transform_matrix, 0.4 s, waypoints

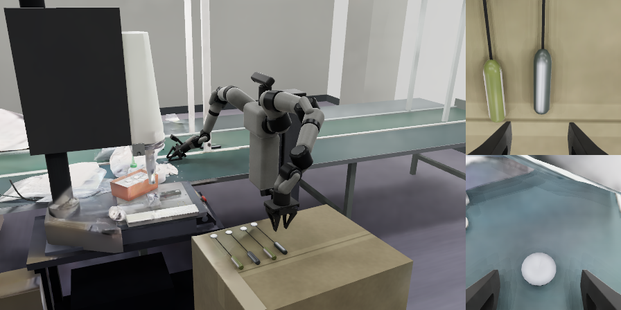R 377 -549 23, 87 -1 -50, -1 -100 0, 53. L 261 627 174, 0 0 -100, -100 -8 0, 37. Base. Camera 841 1690 867, -34 -88 -34, -93 36 0
right matrix: 0.495 -0.011 0.869 0.377 -0.008 -1.000 -0.008 -0.549 0.869 -0.003 -0.495 0.023; gripper: 0.053
left matrix: 0.078 -0.997 0.004 0.261 -0.997 -0.078 -0.002 0.627 0.003 -0.004 -1.000 0.174; gripper: 0.037
base: 0.000 0.000 0.000

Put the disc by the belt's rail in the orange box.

right matrix: 0.494 -0.010 0.869 0.382 -0.007 -1.000 -0.008 -0.549 0.870 -0.003 -0.494 0.021; gripper: 0.054
left matrix: 0.078 -0.997 0.003 0.261 -0.997 -0.078 -0.002 0.627 0.002 -0.003 -1.000 0.174; gripper: 0.039
